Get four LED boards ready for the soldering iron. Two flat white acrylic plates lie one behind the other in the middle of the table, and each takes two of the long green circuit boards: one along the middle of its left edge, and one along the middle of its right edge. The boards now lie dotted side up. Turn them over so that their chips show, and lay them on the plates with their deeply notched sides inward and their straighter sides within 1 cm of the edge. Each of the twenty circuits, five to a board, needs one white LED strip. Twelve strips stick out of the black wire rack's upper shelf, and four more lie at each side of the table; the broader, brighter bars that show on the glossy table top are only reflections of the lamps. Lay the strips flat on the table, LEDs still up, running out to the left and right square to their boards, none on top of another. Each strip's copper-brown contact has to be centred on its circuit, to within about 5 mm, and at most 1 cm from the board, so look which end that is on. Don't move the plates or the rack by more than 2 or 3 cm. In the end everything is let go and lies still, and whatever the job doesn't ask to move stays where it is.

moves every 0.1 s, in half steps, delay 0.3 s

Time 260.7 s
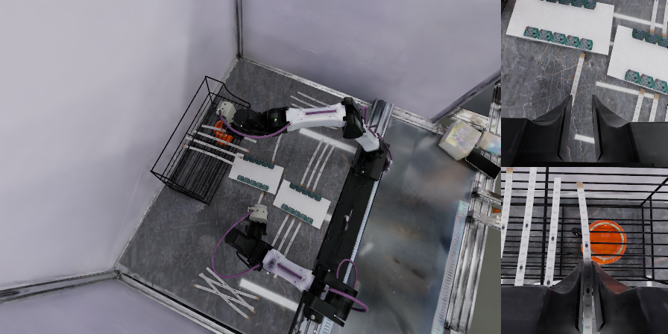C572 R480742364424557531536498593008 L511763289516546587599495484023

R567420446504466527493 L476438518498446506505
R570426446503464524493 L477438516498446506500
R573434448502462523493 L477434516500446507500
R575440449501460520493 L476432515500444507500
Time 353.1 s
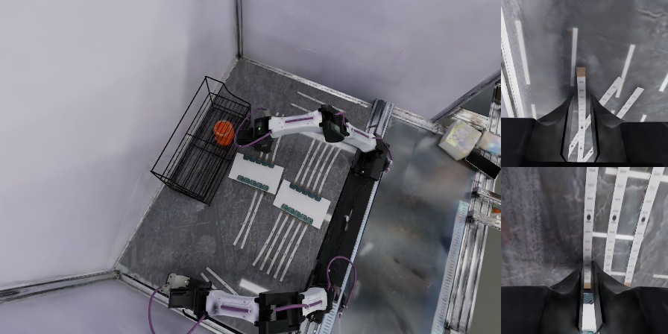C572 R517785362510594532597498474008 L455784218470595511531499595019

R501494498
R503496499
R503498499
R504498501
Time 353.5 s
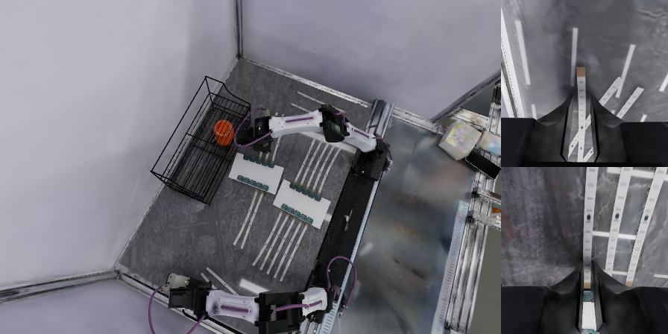C572 R517784361509594532597500474008 L455784218470595511531499595019

R504498501
R504498501
R504498501
R504498501
R504498501
R504498501
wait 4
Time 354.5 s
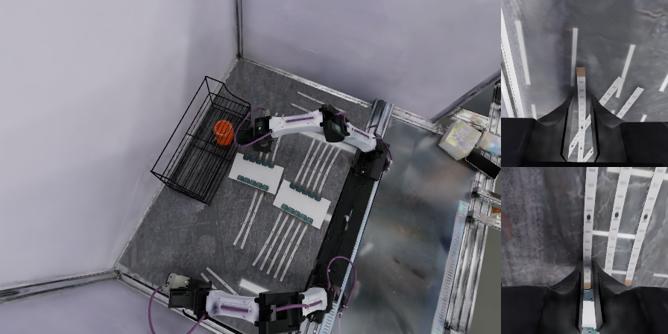C572 R517784361509594532597499474008 L455784218470595511531499595019

hold
hold
R499500502500500500514 L500500500498500499481
R499500502500500500512 L500500500498500499481
R499500502500500500510 L501500498498500499489
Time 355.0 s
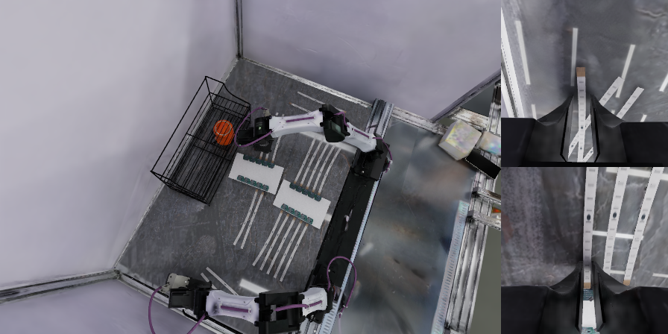C572 R517784361509594532597499474008 L455784218470595511531499595019

L499500497497500501492
L499500497497500501492
L499500497497500501492
R497498501
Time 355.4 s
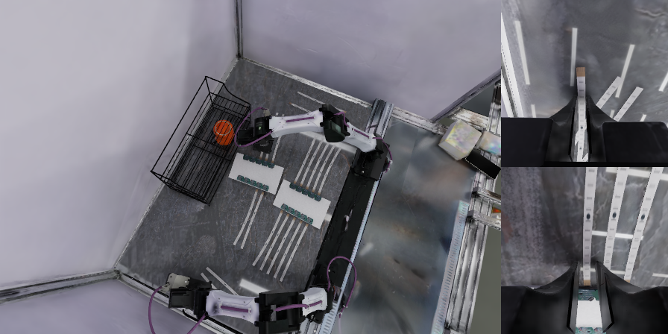C572 R517784361510594532597499474019 L456784219470595512531498595008

R497496501
R497482501
R498470499
R508460510500492500500 L499486497
R519456522500484500500 L499474497
R535468545500470500500 L502452501
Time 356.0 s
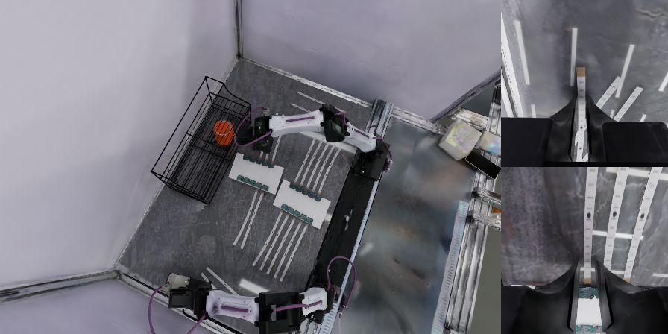C572 R517782361509594532597499474019 L456784219470595512531498595008

R549486567499458497500 L501430506500502500492
R549504581501448498500 L507422526501514503492
R540514584502442501500 L504414551502524508492
R531518576502440504500 L511426577504536512492
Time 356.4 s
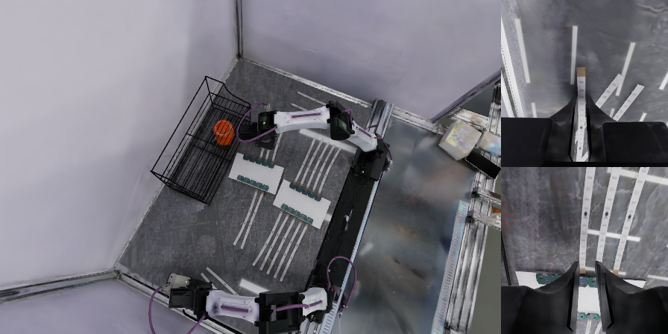C572 R520775363507595531598499482019 L457784218472595511531499595008

R525516570501442506500 L519442594505544511492
R511512555503450507500 L519462583506538509492
R512512554501452506500 L529480582507540504492
R515514553501450506500 L534486583508540503492
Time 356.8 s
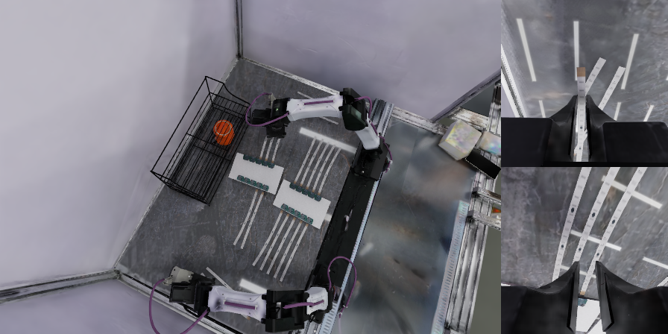C572 R530775375502595531600497504019 L460777224474596511541500591008

R518516548499456504500 L525482577508538503492
R522514553499456504500 L525476589510540507492
R520512557501454506500 L525472592510542507492
R517514547499456504500 L526474580510538507492
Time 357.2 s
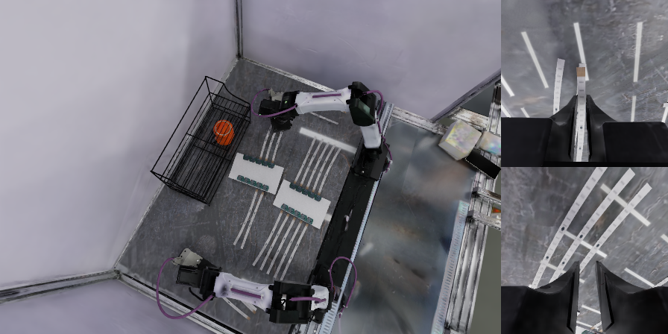C572 R535775383495595531597497525019 L465777234477596515557500582008

R520514552501454506504 L526474587510540507492
R521514555501452506500 L531478590511542505492
R519514547501456506500 L528478581509538504492
R520512552501454506500 L532478589511540502492
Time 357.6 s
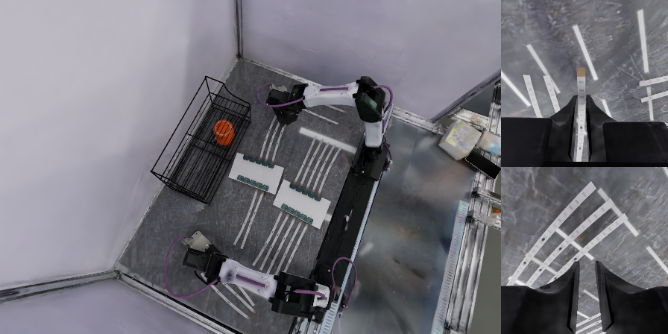C572 R541776391490595528591497541019 L470777245481596520572500569008

R520512552501452506500 L534478590511542502492
R519514547501456506500 L530478580511536502492
R522514551501454506500 L533480587511540502492
R522512553500452507500 L534480590512542501492
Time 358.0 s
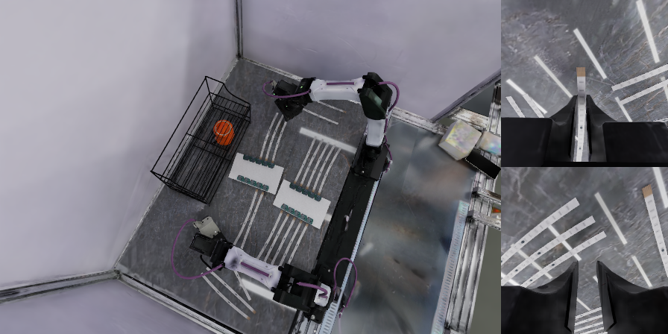C572 R546776398485596525582498557022 L475777256485596523584500554008

R519512547500456507500 L529480582512538501492
R522512551500454507500 L531482590510540499492
R524512550501450506500 L528482595512542501492
R519514544501454506500 L522482589512538501492
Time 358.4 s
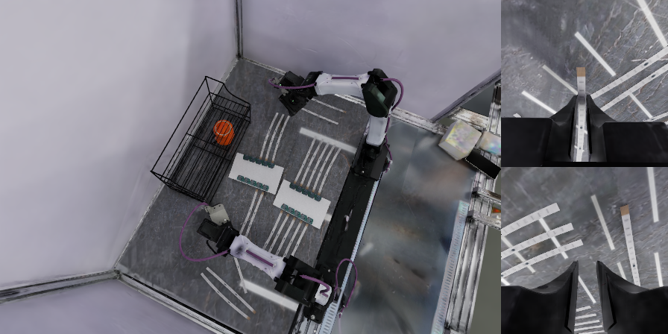C572 R551776406480596521570499571022 L481777266490596526593500537008

R516514537501460506500 L529490594511540498492
R510514531500464507500 L533494594508542496492
R504514522500470507500 L529494587508536496492
R499514516500478507500 L531494593508540496492
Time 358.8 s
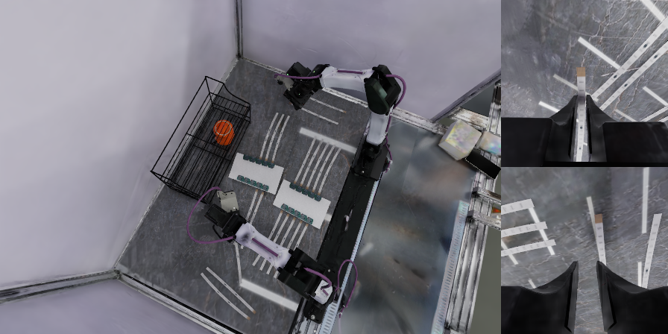C572 R557776413477596517557499582022 L486776277494596528598501518008

R494514508501486506500 L537492592509542494492
R491514503501490506500 L533492584509536494492
R491514503498494506500 L535494581509536494492
R491514503498496506500 L533494573507532493492
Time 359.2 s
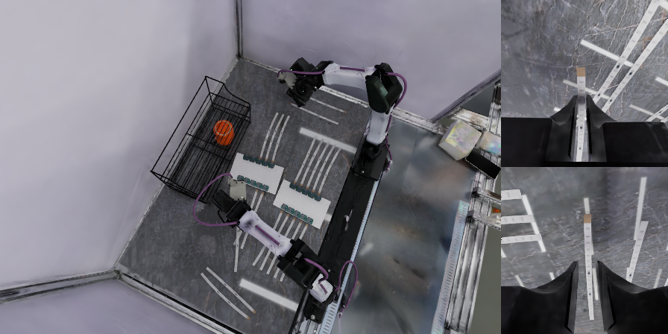C572 R559776416475596514547499588022 L490776288500596528600500500008

R489514502498496506500 L528492567507530493492
R492514504 L525492563507526493492
R495514504 L525494553507522493492
R499514502 L522492546507518493492
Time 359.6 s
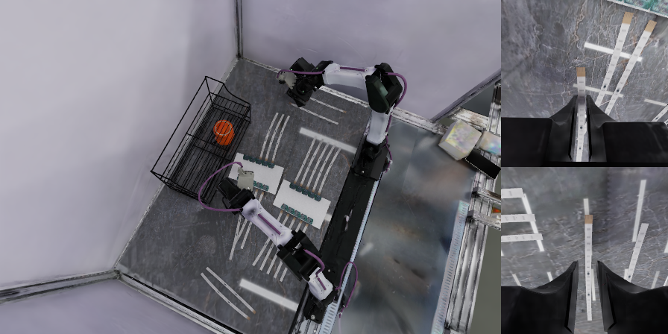C572 R558776416473595514545500589022 L494777298505596528599500483008

R502512501 L521494541507516493492
R501510498 L518492541507514493492
R504510498 L518492541509512494492
R504510498 L518492541509512494492
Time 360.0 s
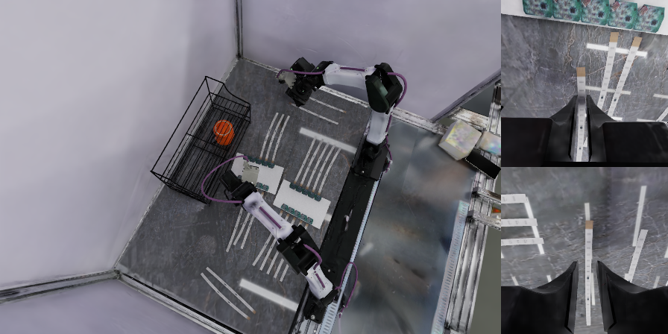C572 R557777417470595514544501590022 L497777303508596527596499473008

R504506498 L518494538507512493492
L515492534507510493492
L512494529507506493492
L513494523507504493492
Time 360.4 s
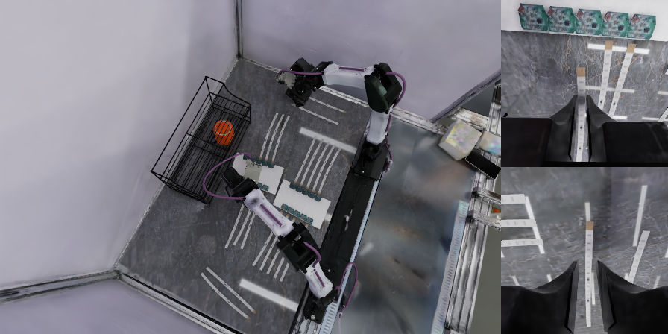C572 R557778417471595513544501590022 L498777305510596527595499468008

L512492522507504493492
L511492524509504494492
L511492524509502494492
L509494523508502496492
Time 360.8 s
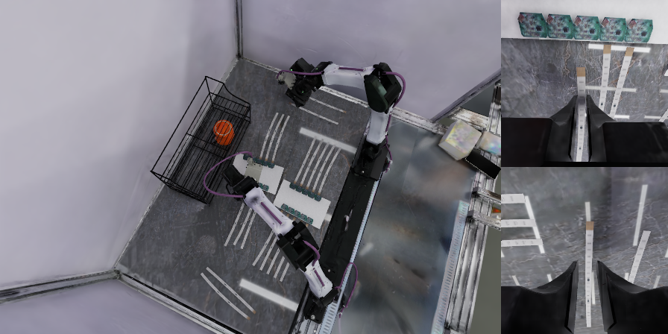C572 R557778417471595513544501590022 L498777306510596526594499467008

L506496516505502496492
L503498509
hold
hold
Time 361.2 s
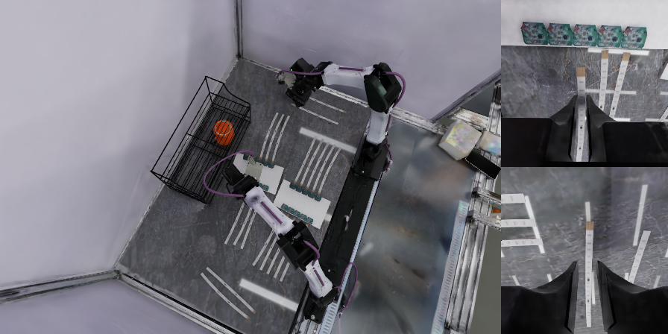C572 R557778417471595513544501590022 L499776309512595529594498465008

hold
hold
hold
R502514501 L500510493496498502492
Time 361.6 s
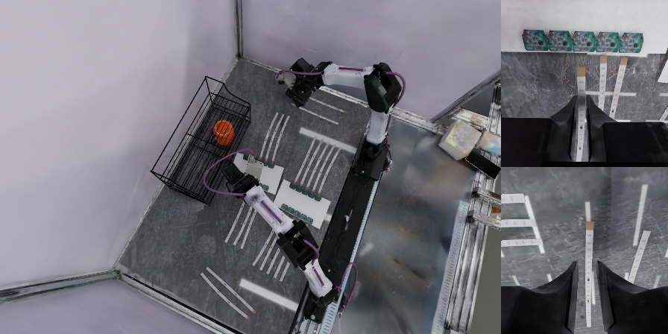C572 R557778417471595513544501590022 L500776310514594530594498465008

R501526503 L504518491495498504492
R499532504 L505522489493498503492
R494532508 L504530491493498503492
R491526511 L503532492495498504492
R488516511505500503500 L501532491495496504492
R488512511505500503500 L501536491495496504492
